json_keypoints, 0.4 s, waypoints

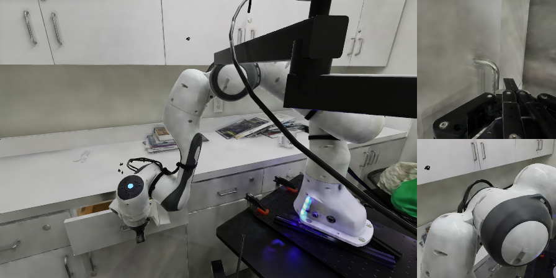R 454 451 -144, 43 -15 -89, -84 30 -46, 0. Camera -173 636 466, 71 -61 -34, -65 -76 0
{"arm": {"points": [402.7, 469.4, -36.8, 462.8, 447.9, -138.9, 445.8, 454.0, -148.2]}}

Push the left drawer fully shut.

{"arm": {"points": [468.0, 453.7, -26.6, 528.2, 432.6, -128.7, 511.3, 438.3, -137.9]}}
